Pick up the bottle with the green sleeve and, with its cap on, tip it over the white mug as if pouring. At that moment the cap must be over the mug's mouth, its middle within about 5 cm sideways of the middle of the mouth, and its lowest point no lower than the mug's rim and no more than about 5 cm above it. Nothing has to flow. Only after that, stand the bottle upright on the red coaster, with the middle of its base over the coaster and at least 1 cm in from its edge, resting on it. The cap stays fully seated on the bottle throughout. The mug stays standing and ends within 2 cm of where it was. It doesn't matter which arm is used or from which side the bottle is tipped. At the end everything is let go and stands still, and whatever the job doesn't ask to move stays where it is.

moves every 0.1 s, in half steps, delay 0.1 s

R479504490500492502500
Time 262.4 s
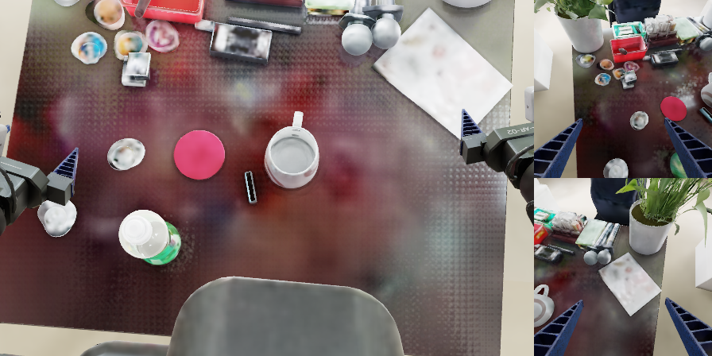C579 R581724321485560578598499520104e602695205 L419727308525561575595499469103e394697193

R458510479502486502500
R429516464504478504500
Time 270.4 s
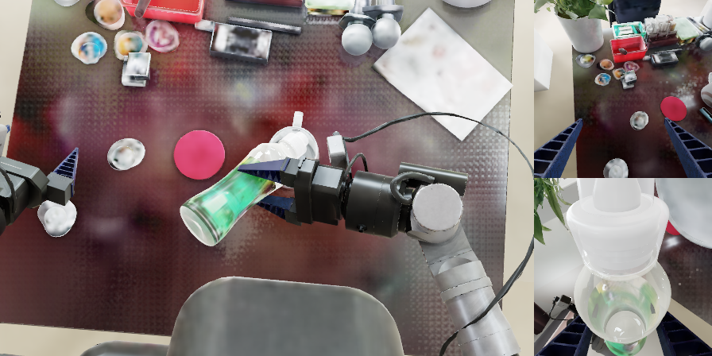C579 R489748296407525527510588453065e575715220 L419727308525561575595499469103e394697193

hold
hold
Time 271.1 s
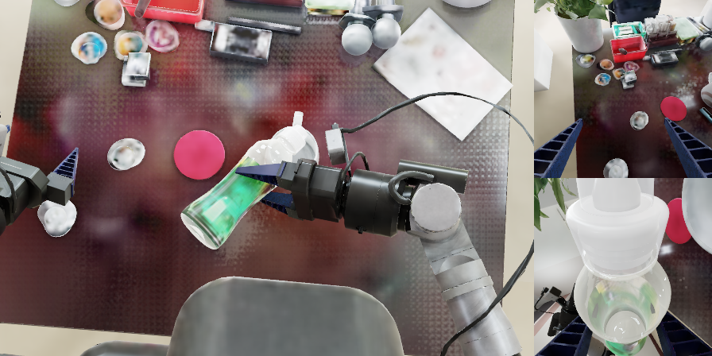C579 R489746296407527527519594473065e575714220 L419727308525561575595499469103e394697193

R485478511556488477490
R477476516556490477490
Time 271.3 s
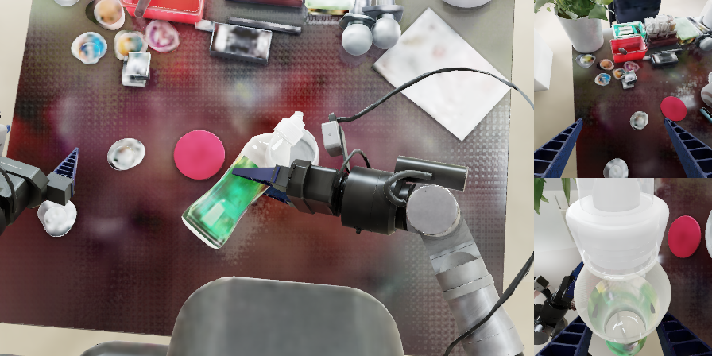C579 R488745298409529529529596494065e576714220 L419727308525561575595499469103e394697193

R476480520556490475490
R470482523556490475490
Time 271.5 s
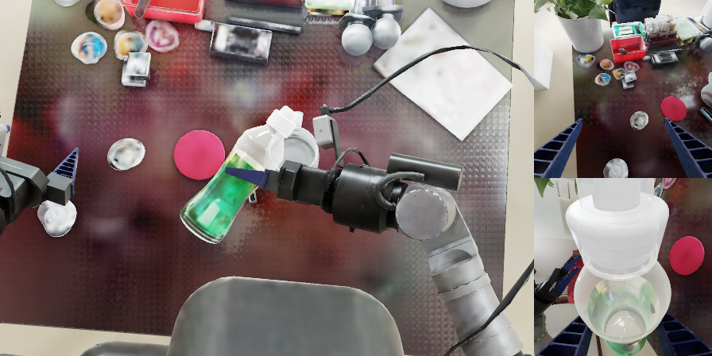C579 R485743300411532533539590520065e576714221 L419727308525561575595499469103e394697193

R466484527554492473490
R462486527554490473490
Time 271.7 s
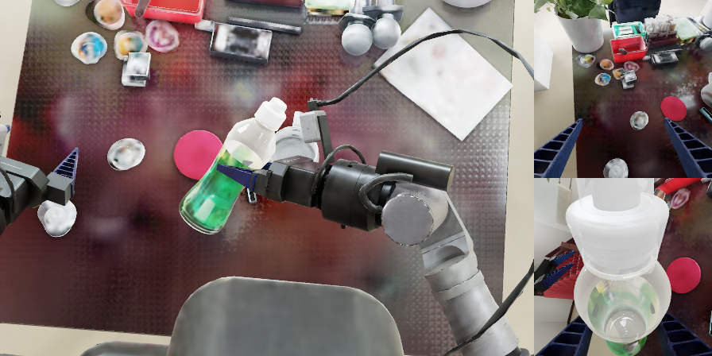C579 R483742303413534536546582534065e575714222 L419727308525561575595499469103e394697193

R462488527554490472490
R462494527552490470490
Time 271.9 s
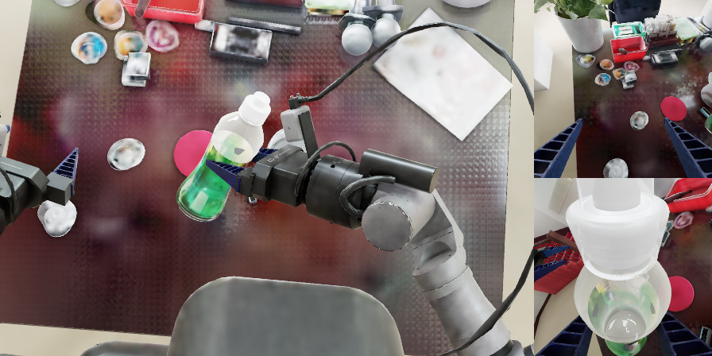C579 R479741307417536541555564554065e573714225 L419727308525561575595499469103e394697193

R460492525552488470490
R462494527550488468490
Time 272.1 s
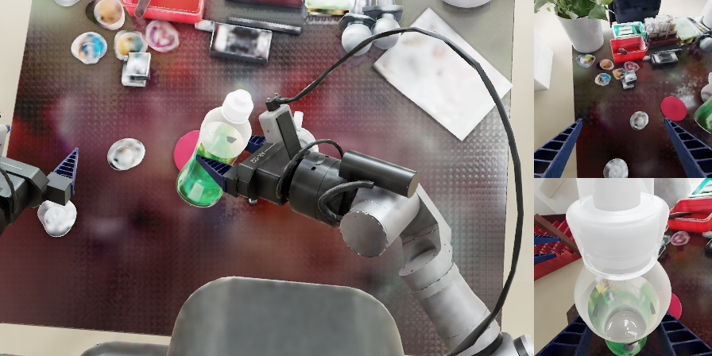C579 R477741309419538544558550565065e572715226 L419727308525561575595499469103e394697193

R462494527549488466490
R464504525546488468490
